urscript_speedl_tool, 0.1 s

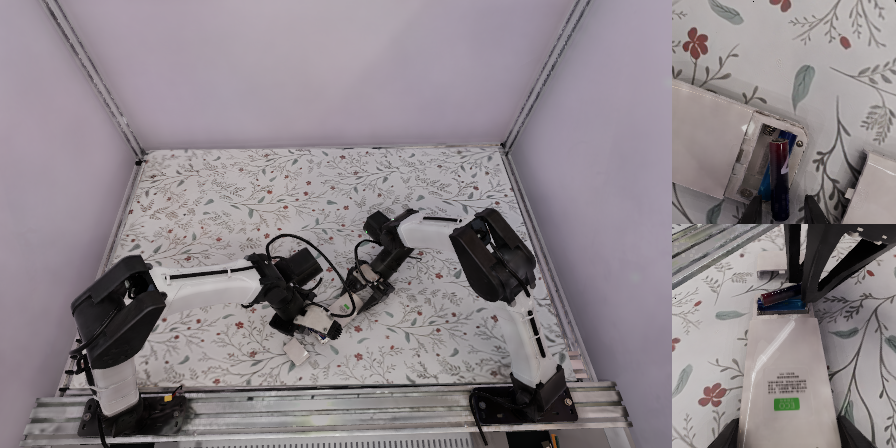R 46 869 353, -62 56 -55, -66 -1 75, 54. L -58 862 289, 34 93 -14, -47 4 -88, 23. Camera 889, 1 83 55, 100 -1 0

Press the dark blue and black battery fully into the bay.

speedl(in_tool([0.000, 0.000, 0.000, 0.00, 0.00, 0.00]), a=5) # right
rq_move(217) # right
speedl(in_tool([0.006, 0.001, -0.002, 0.00, 0.00, 0.00]), a=5) # left
rq_move(187) # left
